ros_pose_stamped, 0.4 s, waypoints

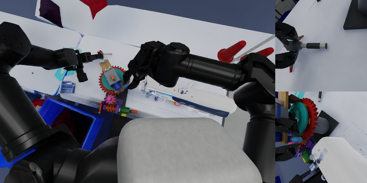R 302 150 215, -35 33 -87, -70 -72 1, 26. L 485 396 39, 54 -32 -78, -16 87 -47, 29. Camera 149 58 863, 20 5 -98, 24 -97 0
right_pose: {position: {x: 0.3015, y: 0.1497, z: 0.2146}, orientation: {x: -0.897, y: 0.365, z: 0.233, w: 0.091}}
right_gripper: {position: 0.0260}
left_pose: {position: {x: 0.4851, y: 0.3955, z: 0.0389}, orientation: {x: -0.147, y: 0.931, z: -0.214, w: 0.257}}
left_gripper: {position: 0.0287}

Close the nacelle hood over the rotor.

right_pose: {position: {x: 0.3244, y: 0.1372, z: 0.2556}, orientation: {x: -0.886, y: 0.379, z: 0.246, w: 0.103}}
right_gripper: {position: 0.0264}
left_pose: {position: {x: 0.4849, y: 0.3942, z: 0.0386}, orientation: {x: -0.147, y: 0.931, z: -0.214, w: 0.256}}
left_gripper: {position: 0.0147}
